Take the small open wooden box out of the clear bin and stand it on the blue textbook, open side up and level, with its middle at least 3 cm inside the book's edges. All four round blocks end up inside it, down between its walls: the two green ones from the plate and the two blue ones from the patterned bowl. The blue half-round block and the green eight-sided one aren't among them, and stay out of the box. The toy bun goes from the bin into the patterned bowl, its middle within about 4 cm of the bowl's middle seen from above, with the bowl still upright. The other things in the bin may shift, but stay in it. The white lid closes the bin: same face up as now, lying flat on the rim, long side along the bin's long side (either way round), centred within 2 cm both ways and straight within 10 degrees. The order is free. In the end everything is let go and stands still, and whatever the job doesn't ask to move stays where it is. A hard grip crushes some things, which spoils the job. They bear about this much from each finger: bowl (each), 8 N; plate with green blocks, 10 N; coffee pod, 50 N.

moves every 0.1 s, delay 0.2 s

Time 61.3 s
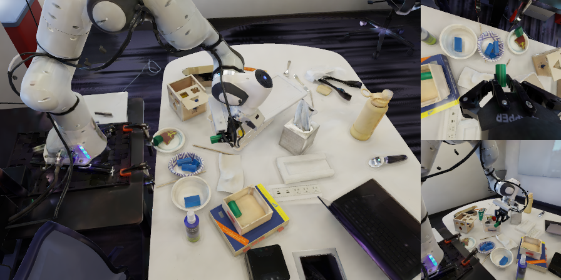C550 R510725433463592510478481596029e445583426

R559524422508481499490e535567463
R549524425508482499490e529565465
R539523432508484500490e524562467
R531522440507485500490e519558471
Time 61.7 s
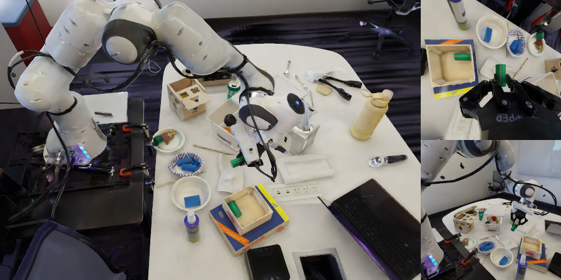C550 R527727407462592509462476589029e454596415

R524521450506487500490e516553476
R519521463505489500490e513546481
R515520479505491500490e510538488
R512519494504493500490e508530494
